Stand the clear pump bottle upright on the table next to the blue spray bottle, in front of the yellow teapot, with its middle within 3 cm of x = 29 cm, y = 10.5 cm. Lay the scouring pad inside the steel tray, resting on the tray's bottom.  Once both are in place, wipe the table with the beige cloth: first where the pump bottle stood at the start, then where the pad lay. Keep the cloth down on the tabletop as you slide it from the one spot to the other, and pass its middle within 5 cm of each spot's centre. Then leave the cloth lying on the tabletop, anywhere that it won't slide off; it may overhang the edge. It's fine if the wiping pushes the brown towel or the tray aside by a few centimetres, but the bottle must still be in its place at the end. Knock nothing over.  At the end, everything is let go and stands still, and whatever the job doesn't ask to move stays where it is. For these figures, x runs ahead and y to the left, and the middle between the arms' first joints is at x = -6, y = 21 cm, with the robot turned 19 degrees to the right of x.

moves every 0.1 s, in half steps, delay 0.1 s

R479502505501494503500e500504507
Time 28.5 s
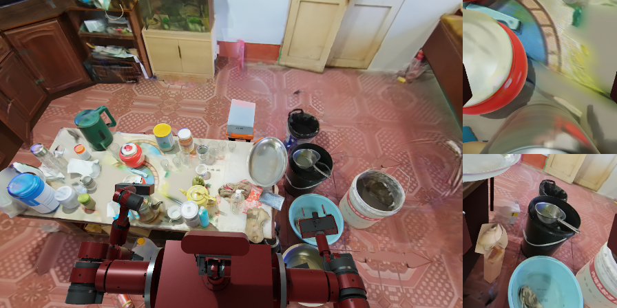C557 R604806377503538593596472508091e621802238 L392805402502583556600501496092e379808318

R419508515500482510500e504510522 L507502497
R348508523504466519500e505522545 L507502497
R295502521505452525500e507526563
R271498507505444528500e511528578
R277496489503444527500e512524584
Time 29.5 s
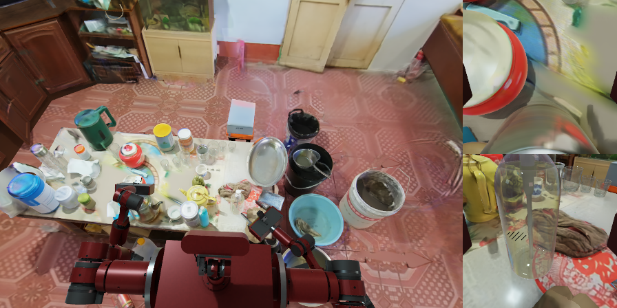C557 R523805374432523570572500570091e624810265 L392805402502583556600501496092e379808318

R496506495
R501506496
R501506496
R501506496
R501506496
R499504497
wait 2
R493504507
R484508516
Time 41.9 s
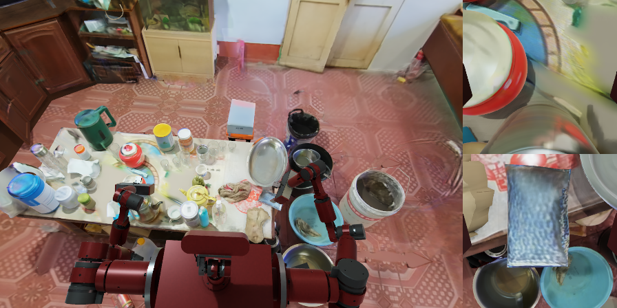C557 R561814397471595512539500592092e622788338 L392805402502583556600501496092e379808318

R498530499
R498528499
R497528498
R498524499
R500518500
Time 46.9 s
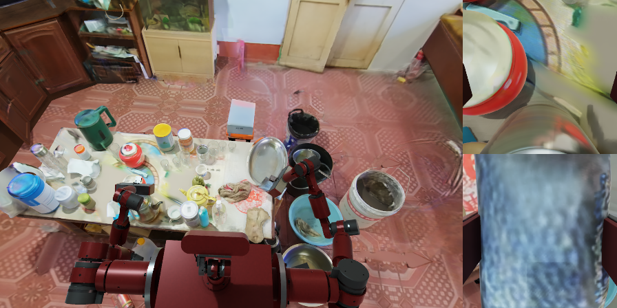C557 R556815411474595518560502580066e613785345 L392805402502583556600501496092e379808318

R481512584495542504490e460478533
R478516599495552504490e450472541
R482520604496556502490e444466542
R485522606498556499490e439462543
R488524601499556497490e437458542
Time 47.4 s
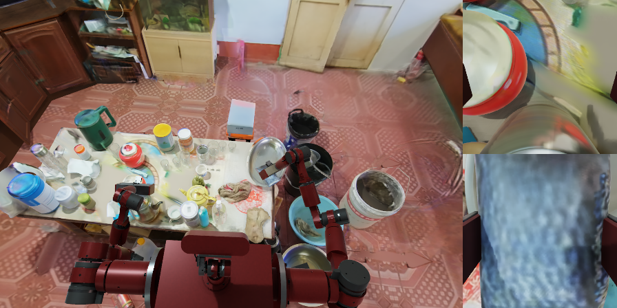C557 R552819435482595525589506545066e602779354 L392805402502583556600501496092e379808318

R493522588501552496490e441458537
R499520572502546494490e448462530
R502516557503536495490e455466523
R503512541503526495490e467474516
R502506521502516497490e479484510
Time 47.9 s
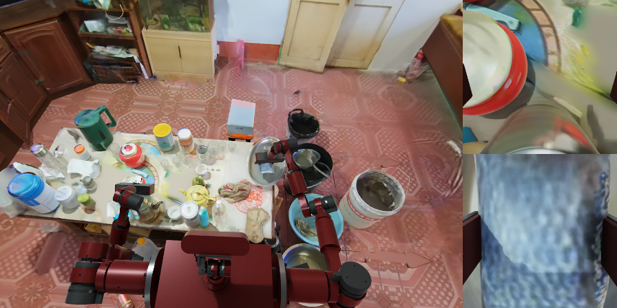C557 R553825453497595531600501506066e590770361 L392805402502583556600501496092e379808318

R499500509e491494503
hold
hold
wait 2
R500506500
R500510500
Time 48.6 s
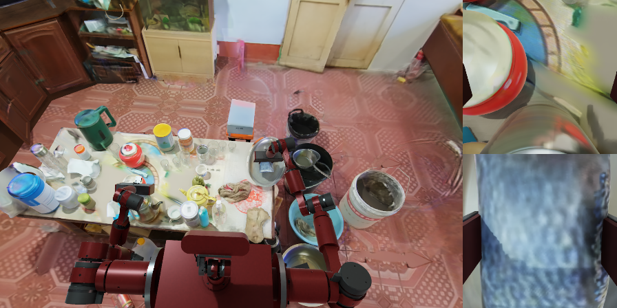C557 R552826454498595531600501504066e588769362 L392805402502583556600501496092e379808318

R500512500
R500510500
R501510498
R500508500e483510493
R500508500e480508491
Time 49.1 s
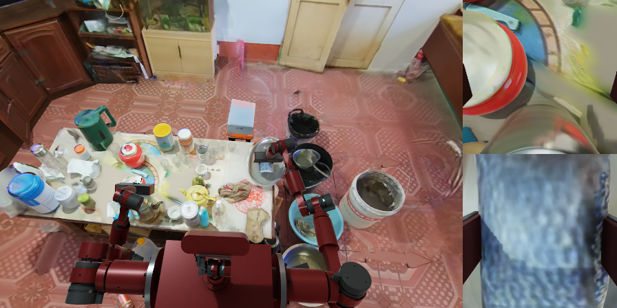C557 R553827454498595531600500504066e587769361 L392805402502583556600501496092e379808318

R497510498
R498508499
R500506500
R500506500
R500508500
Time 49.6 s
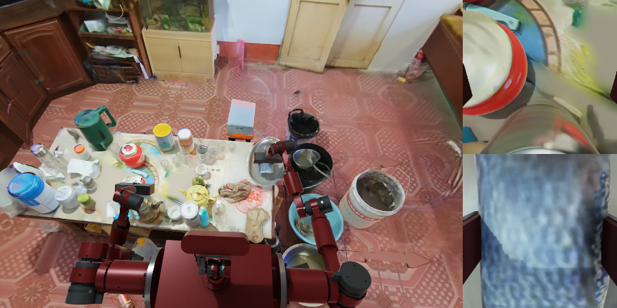C557 R552830454498595531600501504066e585771360 L392805402502583556600501496092e379808318

R500508500e485506494
R500506500e483506493
R498508499
R501508498
R501506498
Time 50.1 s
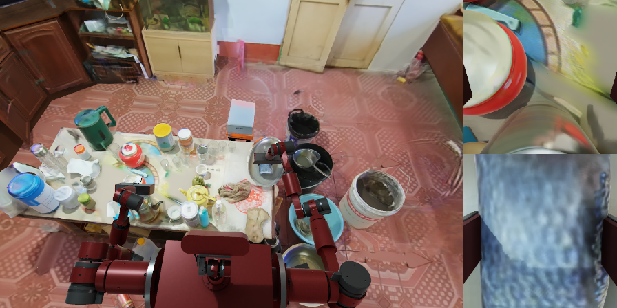C557 R552831454498595531600501504066e583772359 L392805402502583556600501496092e379808318

hold
hold
hold
hold
R500500500500500500518
R499500502500500500518
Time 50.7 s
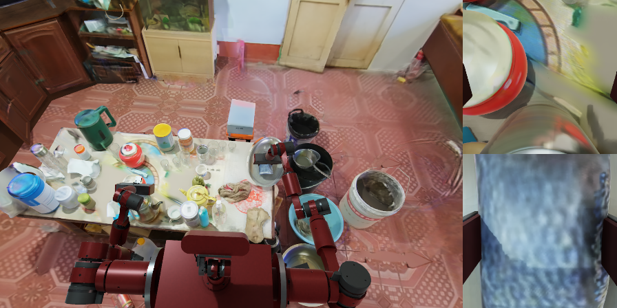C557 R552832454498595531600501504077e583772359 L392805402502583556600501496092e379808318

R500500500500500500506
hold
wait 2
R501462498
R501424496
R492412470500488500500
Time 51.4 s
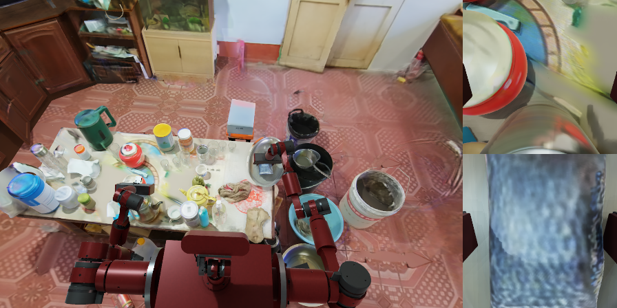C557 R552824453498595531600501505084e584773359 L392805402502583556600501496092e379808318

R488420440500476500500
R485432424500468500500
R483438420500466500500e507532476
R491464453500482500500e496520485
R501494488
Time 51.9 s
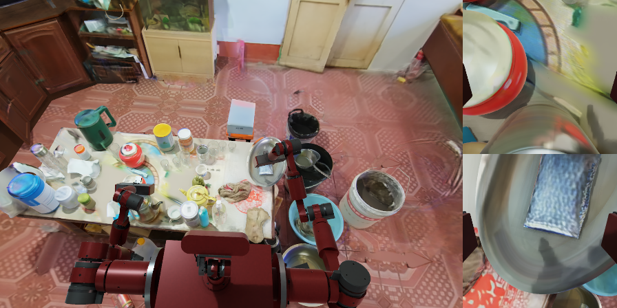C557 R549807437491595530596500528084e588776356 L392805402502583556600501496092e379808318

hold
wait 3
R496498492499496502500e502504497
R484496467499484502500e510514490
R470496435501468503500e519528479
R461498402499452504500e526538469
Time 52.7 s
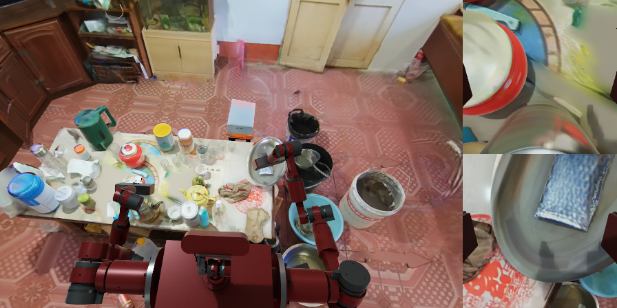C557 R544806430486595529592502540084e589780353 L392805402502583556600501496092e379808318

R460500372499442502500e529544462
R463504346498434499500e534548455
R472506330499428497500e535546453
R484512323498426496500e534544451
R499516326499430494500e531540451
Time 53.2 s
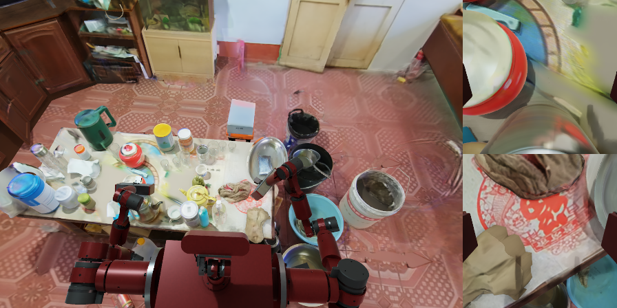C557 R536807384473595512544501590084e597791342 L392805402502583556600501496092e379808318

R509516346500438493500e528534456
R513514380500452493500e521524466
R509508431499472497500e514514480
R504504473498490499500e507506490
R502502497
